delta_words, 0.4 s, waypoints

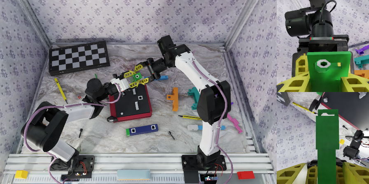R 1 734 513, -84 52 -14, 42 47 -77, 43. L -12 701 483, 90 -13 42, 43 47 -77, 26. Camera 953, 0 86 50, 100 0 0

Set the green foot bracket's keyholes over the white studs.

R left 3 down 7 near 1 cw 1 tipright 1 open 1 L right 0 close 13
